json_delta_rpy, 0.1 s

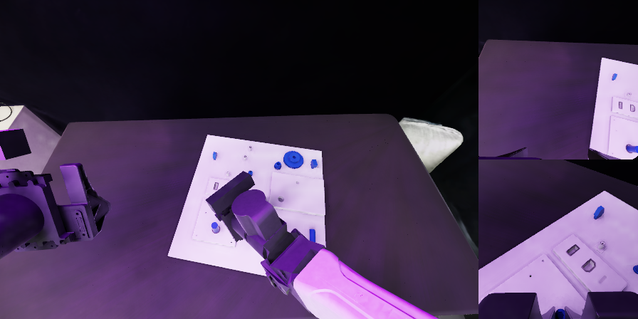R 361 6 39, 65 47 -60, 58 -81 0, 10. L 333 243 231, 73 -1 -68, -1 -100 0, 74. Camera 210 -1 554, 52 -5 -85, -9 -100 0

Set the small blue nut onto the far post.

{"right": {"position": {"x": -0.7, "y": -0.4, "z": -1.1}, "rotation": {"roll": 0.9, "pitch": -1.1, "yaw": 0.0}, "grip": 0.00}}
